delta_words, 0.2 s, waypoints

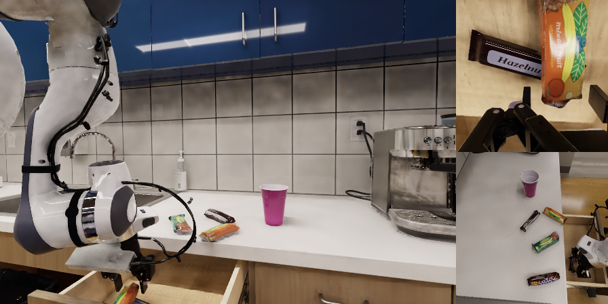R -255 369 566, 3 97 25, -99 0 11, 64. Camera 444, 0 3 100, 100 1 0

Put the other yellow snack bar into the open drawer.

R up 4 near 1 tipaway 0 close 1
